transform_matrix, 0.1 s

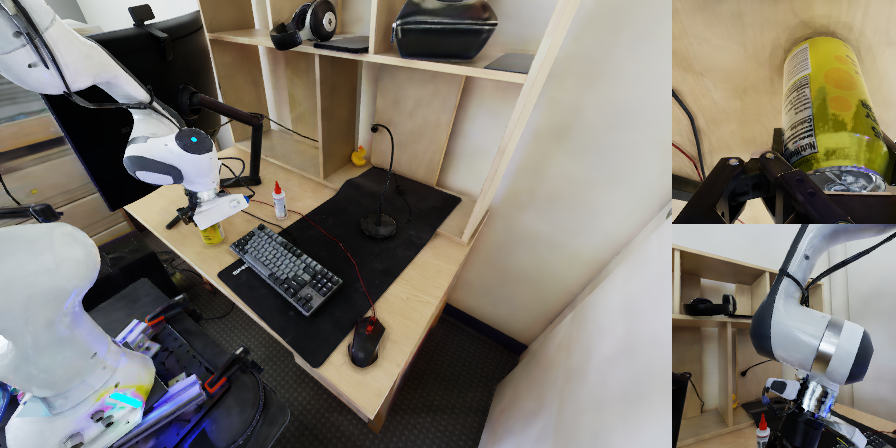R 393 245 87, 8 46 -89, -98 17 0, 65. Camera 94 -467 628, 61 44 -65, 58 -81 -1
matrix: -0.152 -0.985 0.084 0.393 -0.872 0.173 0.457 0.245 -0.465 -0.003 -0.885 0.087; gripper: 0.065

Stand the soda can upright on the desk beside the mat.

matrix: -0.152 -0.985 0.084 0.392 -0.872 0.173 0.457 0.245 -0.465 -0.003 -0.885 0.099
